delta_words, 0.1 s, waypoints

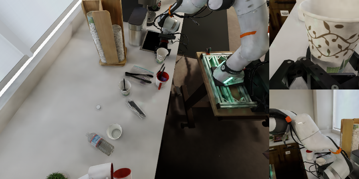R 216 826 716, -24 31 -92, -97 0 26, 68. Camera 857, 0 89 45, 100 0 0

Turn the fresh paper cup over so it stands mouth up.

R right 1 tipaway 0 open 20
